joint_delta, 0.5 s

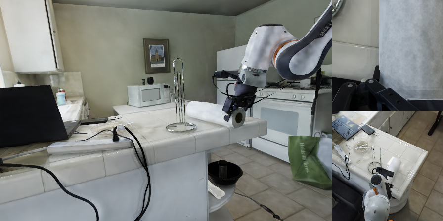R joints 3 -9 -4 -151 -26 163 -141, 508 -5 352, 37 -13 -92, -30 -95 1, 80. Camera 243 692 539, 65 -73 -19, -75 -66 -7

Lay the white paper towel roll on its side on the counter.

R499494500493498501501507
